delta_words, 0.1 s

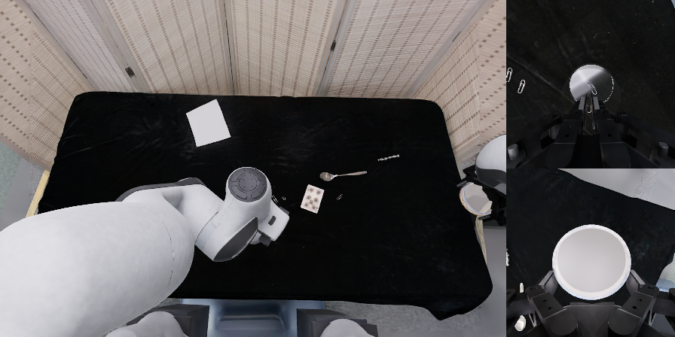R 541 656 205, 0 100 0, 28 0 -96, 81. L -10 771 174, 1 100 1, -57 2 -82, 7. Camera 861, -1 91 41, 100 1 0

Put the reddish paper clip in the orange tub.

R close 39 L right 6 down 33 near 3 tipnear 1 ccw 1 close 7
